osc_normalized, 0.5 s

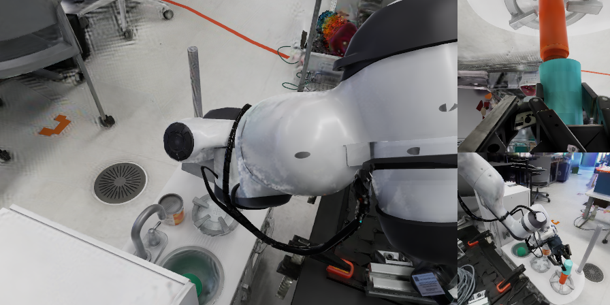R 590 -173 148, -3 -76 -65, 100 -3 0, 43. Camera 345 430 813, 27 -60 -75, -91 -41 0

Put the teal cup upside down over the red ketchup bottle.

[-0.009, 0.000, -0.036, 0.000, 0.000, 0.000, 0.92]
